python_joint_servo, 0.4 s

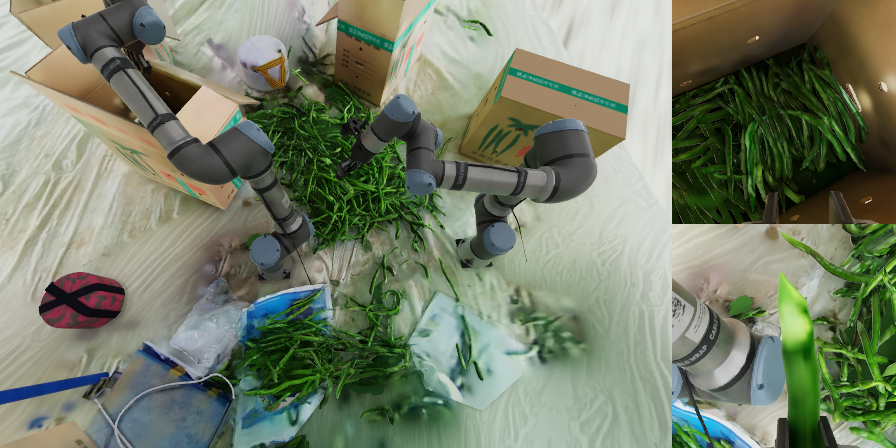R joints -10 -95 -86 -60 101 45, 197 162 409, -10 50 -86, 57 -68 -46, 18. L joints -51 -112 -40 -103 105 -88, 561 823 526, 4 36 -93, 78 58 25, 32. Camera -295 231 1208, 37 -5 -93, -6 -100 3
right.servo_j([-0.183, -1.656, -1.506, -1.052, 1.768, 0.791])
right.gripper.move(0.018)
left.servo_j([-0.896, -1.953, -0.699, -1.797, 1.833, -1.540])
left.gripper.move(0.032)

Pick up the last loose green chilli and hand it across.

right.servo_j([-0.373, -1.618, -1.337, -1.165, 1.861, 1.136])
